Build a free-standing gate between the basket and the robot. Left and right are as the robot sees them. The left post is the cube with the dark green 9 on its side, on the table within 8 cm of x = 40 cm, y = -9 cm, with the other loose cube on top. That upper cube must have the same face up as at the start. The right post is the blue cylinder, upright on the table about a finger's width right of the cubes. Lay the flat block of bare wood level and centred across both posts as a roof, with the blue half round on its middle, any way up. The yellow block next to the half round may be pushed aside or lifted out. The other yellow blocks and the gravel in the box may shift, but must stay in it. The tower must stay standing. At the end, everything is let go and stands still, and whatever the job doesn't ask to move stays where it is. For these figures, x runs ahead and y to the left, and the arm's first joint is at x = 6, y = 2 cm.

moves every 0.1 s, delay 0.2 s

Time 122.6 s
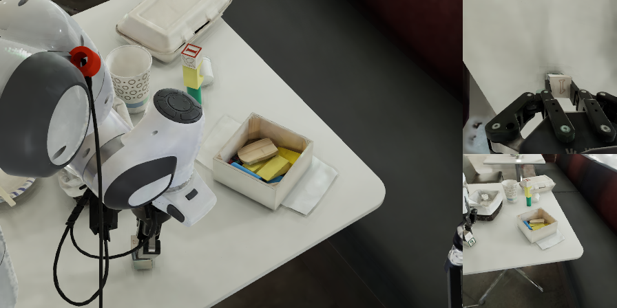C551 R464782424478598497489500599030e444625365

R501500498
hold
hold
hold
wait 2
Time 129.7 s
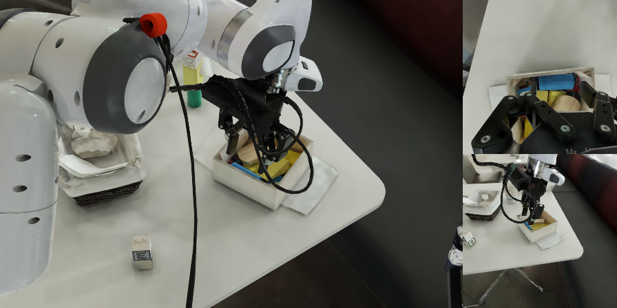C551 R508779465483596477422502562067e458651399

R499512501503500499500
R500511501503500500500
R500511501503501500500
R500512501504501499500
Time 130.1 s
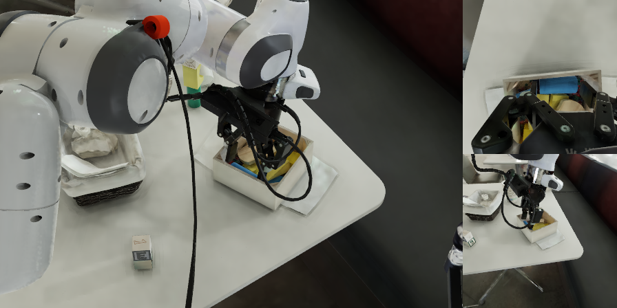C551 R507783465484596476421502562067e458653400

R499514502504501499500
R499511502504501499500
R498509502503501500500
R499508502503501500500
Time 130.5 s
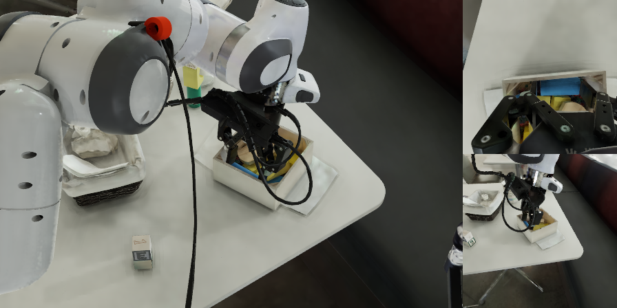C551 R508784465484596477421502561067e459653400

R499508502503501500500
R499508502503501500500
R499508502503501500500
R499507502503502500500
R499507500
R499506499
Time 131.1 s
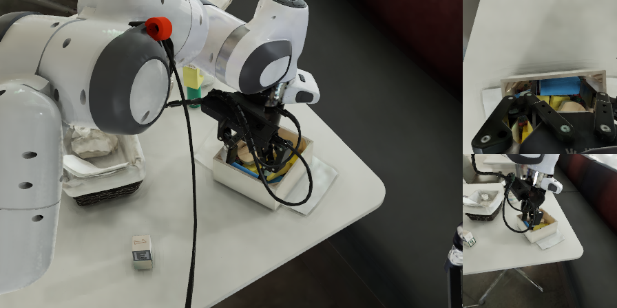C551 R508785465484596478421501562067e459654400

hold
R499495502
R499495502
R499495502
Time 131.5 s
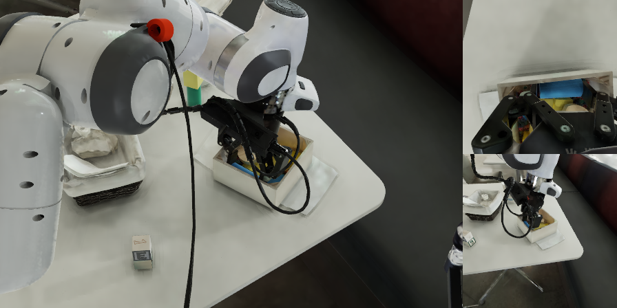C551 R508788465484596479422500563067e459654400

R499495502
R499495502
R499495501
R500496501
R500497500
